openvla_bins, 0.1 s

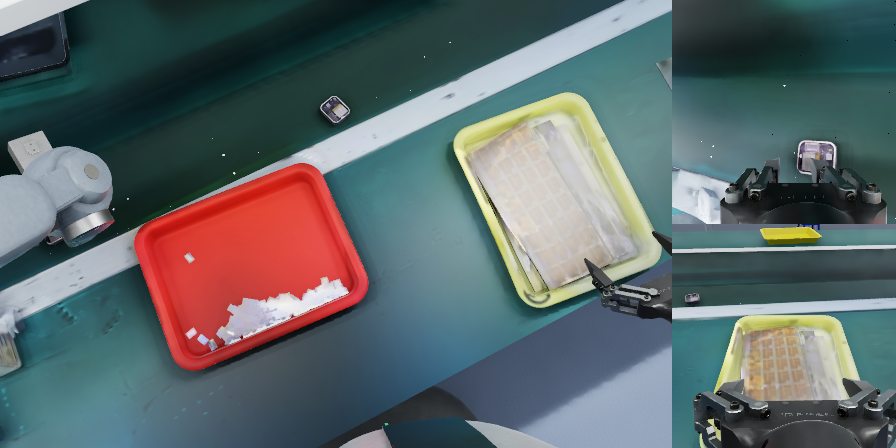R 390 30 828, -30 -58 76, 93 -35 9, 103. L -458 19 936, -50 21 84, 73 -42 54, 33. Camera 938, 0 -28 -96

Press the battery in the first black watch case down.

128 128 128 128 128 128 255 128 129 128 128 128 128 81
